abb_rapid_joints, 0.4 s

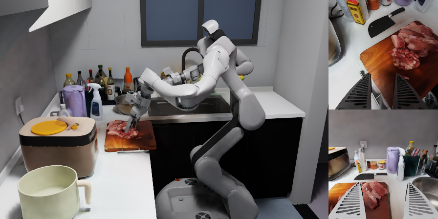R joints -125 4 12 -168 9 -24 6, 362 -267 244, 94 0 -35, -1 -100 -2, 119. L joints 1 54 55 -123 -127 64 63, 475 75 128, 34 -25 -90, -58 -81 1, 63. Base. Camera 473 1771 855, -10 -93 -34, -99 11 0
T_ROB_R: MoveAbsJ [-125.0,4.0,11.9,-168.4,9.5,-23.7,6.4], vmax, fine, tool0;
T_ROB_R: g_MoveTo 119.0;
T_ROB_L: MoveAbsJ [1.0,54.3,54.8,-122.8,-126.8,63.8,63.3], vmax, fine, tool0;
T_ROB_L: g_MoveTo 63.0;
Set_base [0.0,0.0,0.0];

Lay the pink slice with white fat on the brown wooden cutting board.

T_ROB_L: MoveAbsJ [-15.0,44.0,72.0,-109.5,-130.2,61.3,62.8], vmax, fine, tool0;
T_ROB_L: g_MoveTo 63.8;
